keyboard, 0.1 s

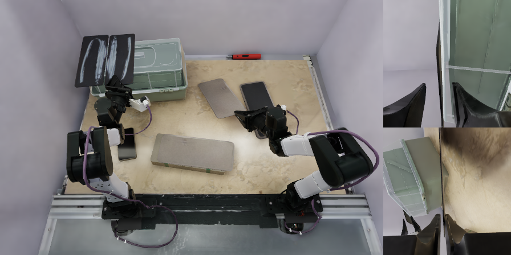R 168 852 527, -43 38 82, 11 92 -37, 8. L -313 753 619, 17 1 99, 0 100 -1, 36. Camera 966, -2 88 48, 100 3 0

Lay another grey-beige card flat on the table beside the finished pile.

R> f11 k3 l1 z44 L> x36
